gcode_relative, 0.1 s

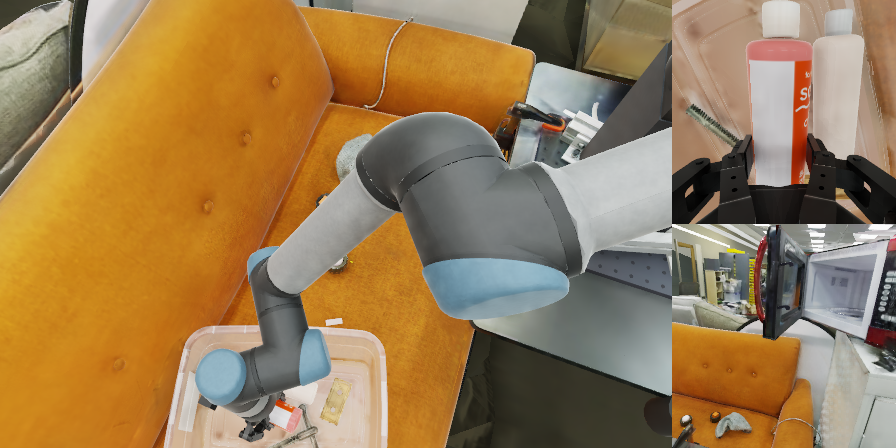R 465 528 71, -18 2 -98, -4 -100 -1, 43. Camera 317 577 1102, 15 -41 -90, -94 -34 0

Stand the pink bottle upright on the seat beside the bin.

G91 G1 X-0.1 Y0.0 Z-0.4 A0.0 B0.0 C0.0 S25.1
